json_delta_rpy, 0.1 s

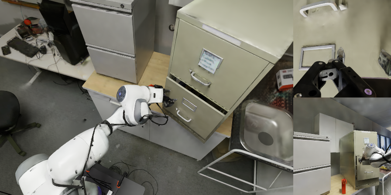R 631 -263 344, 64 -49 -59, 61 79 1, 55. Camera 97 -355 1103, 51 24 -83, 42 -91 0

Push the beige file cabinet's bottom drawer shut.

{"arm": {"position": {"x": 5.0, "y": -1.8, "z": 0.4}}}
